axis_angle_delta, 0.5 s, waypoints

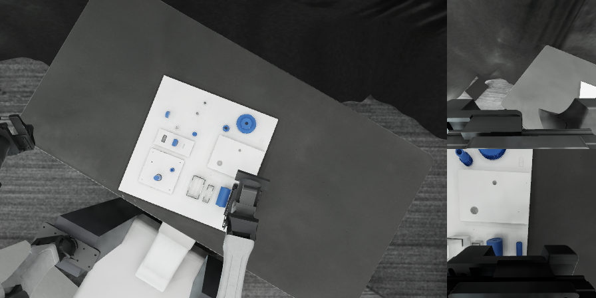R 350 -161 33, 24 4 -97, 17 -99 0, 33. L 274 451 221, 60 44 -67, 57 -82 -3, 74. Camera 442 -57 1194, 4 2 -100, 47 -88 0

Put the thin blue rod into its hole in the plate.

right position: 1.1 0.4 -0.9; rotation: 0.30 -0.79 0.53 0.8; gripper: 3.2
left position: 0.0 0.0 0.0; rotation: -0.90 0.44 0.01 0.1
